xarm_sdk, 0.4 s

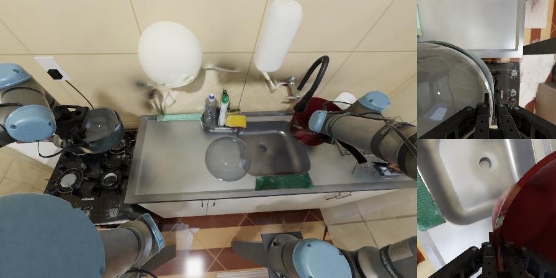R 481 -613 156, 15 -5 -99, 94 -30 15, 10. L 422 446 283, -1 0 -100, -100 -1 1, 10. Camera 76 1 852, 52 -5 -85, -6 -100 3
right.set_servo_cartesian([480.5, -612.7, 155.7, 171.2, 0.0, 72.2])
right.set_gripper_position(96)
left.set_servo_cartesian([422.0, 446.2, 282.9, 179.3, 0.1, -89.2])
left.set_gripper_position(98)

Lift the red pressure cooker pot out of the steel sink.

right.set_servo_cartesian([480.5, -612.8, 155.8, 171.2, 0.0, 72.2])
right.set_gripper_position(0)
left.set_servo_cartesian([394.5, 465.5, 299.4, 178.7, 0.0, -90.1])
left.set_gripper_position(0)
